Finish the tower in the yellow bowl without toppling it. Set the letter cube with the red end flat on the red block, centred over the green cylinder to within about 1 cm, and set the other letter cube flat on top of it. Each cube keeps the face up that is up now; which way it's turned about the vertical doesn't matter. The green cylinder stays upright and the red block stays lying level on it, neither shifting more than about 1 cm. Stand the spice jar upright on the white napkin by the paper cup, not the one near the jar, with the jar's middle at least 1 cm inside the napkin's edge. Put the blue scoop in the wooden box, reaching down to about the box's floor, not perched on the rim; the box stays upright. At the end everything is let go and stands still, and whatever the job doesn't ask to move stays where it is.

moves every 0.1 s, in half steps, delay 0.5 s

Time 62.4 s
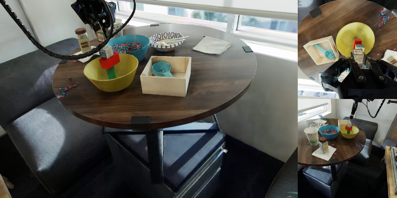C538 R464553395508598516415498553030e369452314

R501502511498508496490
R505502506498506496490
R508502503497504495490
R512502501497504495490
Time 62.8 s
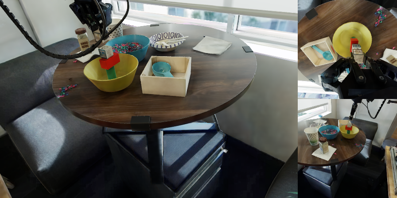C538 R462554397508599515417498556030e368452315

R510500502497504495490
R510500502
R508500503
R505502502
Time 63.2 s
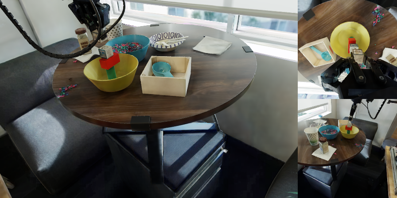C538 R460554398508599515418498557030e368452315

R505502502
R503502501
R503502501
hold
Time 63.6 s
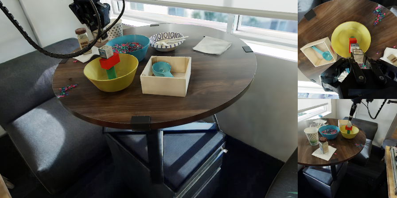C538 R461554398510598514418500558030e368452315

hold
hold
hold
hold
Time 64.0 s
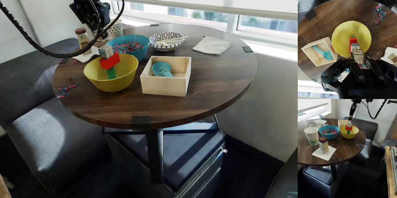C538 R461554398510598514419500558030e368452315

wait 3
R502506499
R501512497
R501516497
R500520496
R499522494
R499520494
R498518492
R499514494
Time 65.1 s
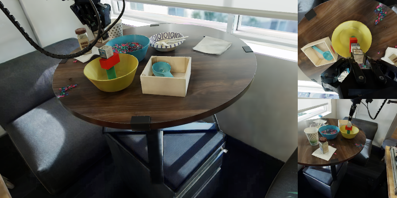C538 R462556398511599514419501558030e369452316

R497510495
R497506495
R497504495
R497502495
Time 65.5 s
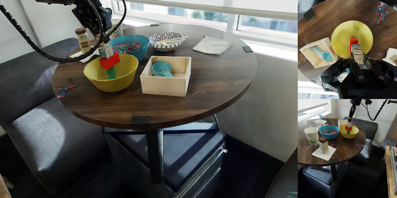C538 R462558398511599513419501558030e370452317

R497502495
R497502495
R497502495
R496500497
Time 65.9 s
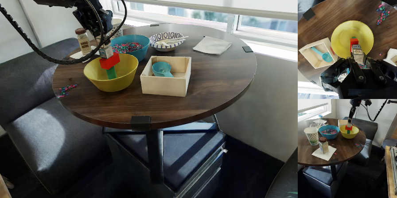C538 R462559398511599513419501559030e370452317

R497498499
R496496500
R496496500
R496496500
R496496500
hold
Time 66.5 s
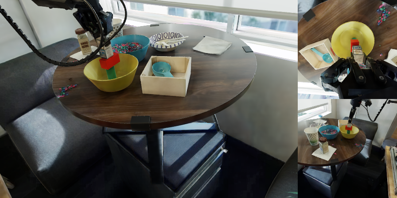C538 R462560398511599513419501559030e370452317

hold
hold
hold
hold
hold
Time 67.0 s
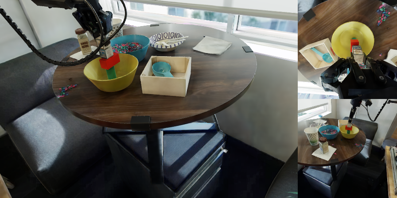C538 R462559397511598514419501558030e370452317

R500504500
R500506500
R500506500501500502523
R503504501500500500523
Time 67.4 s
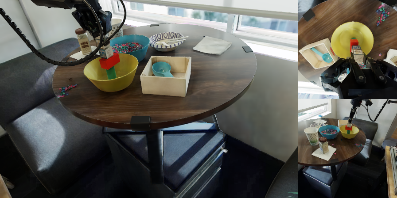C538 R461559397510598514419500558030e369452316

R503502501500500500523
R504502500500500500515
R504488500500500500505
R504474500
R502436499
R498402496
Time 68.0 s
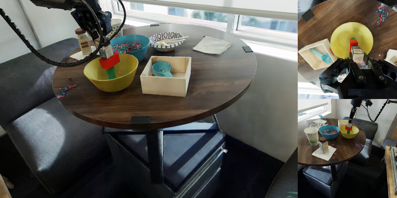C538 R461559397510598514419500558050e369452316

R496390491
R493390486
R494426487
R497460490494500501500
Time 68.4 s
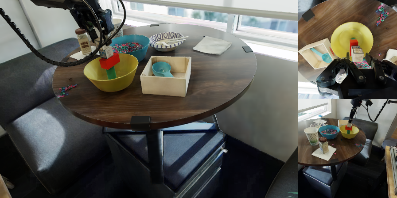C538 R461558398510598515419500558052e368452315

R501486493493502499500
R505498496491502500500
R505500496493502499500
R505500496493502499500
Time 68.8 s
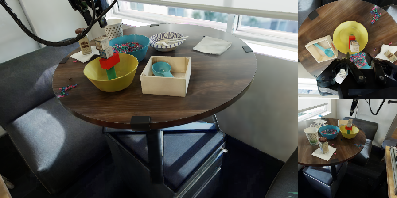C538 R460542397510598517418498558052e365452310

R507498496493502499500
R508498498495502498500
R509498500
R506500499
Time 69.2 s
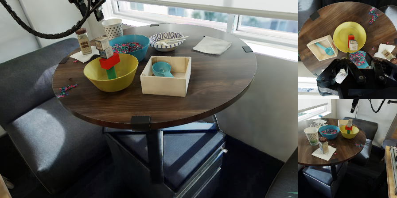C538 R460541396509598517418498558052e364451309

R504502498
hold
hold
hold
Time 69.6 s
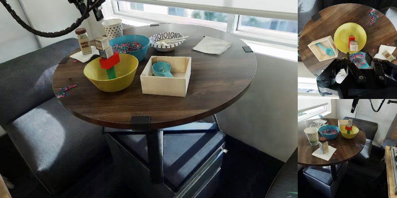C538 R460540396510598515418500557052e364451310

hold
hold
hold
hold
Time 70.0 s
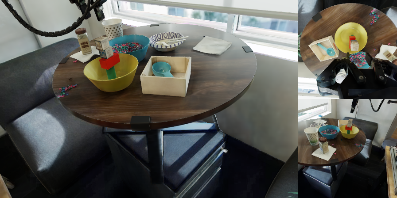C538 R461541396510599514419500558052e364451310

hold
hold
hold
hold
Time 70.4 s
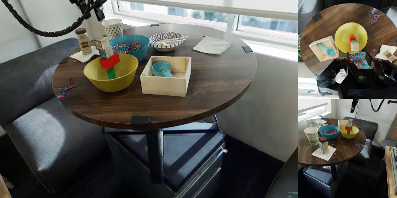C538 R461541396510599514419500558052e364451310

hold
hold
hold
hold
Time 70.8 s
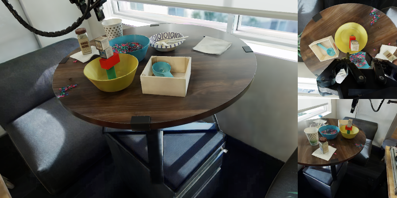C538 R461541396510599514419500558052e364451310

done
